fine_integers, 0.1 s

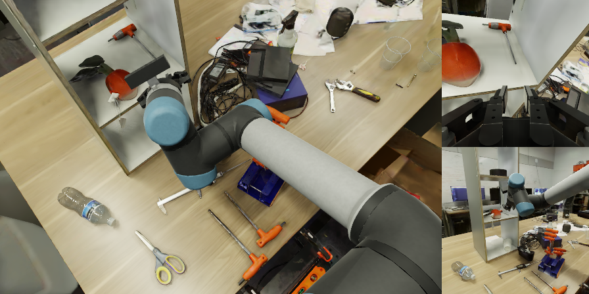R 709 10 397, 72 -37 -59, -26 -93 26, 24. Camera 214 228 1048, 36 -28 -89, -64 -76 -2
70868,1015,39725,25219,-1796,11727,2370

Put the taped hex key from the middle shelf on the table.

80499,-726,40025,25211,-2944,11699,2394
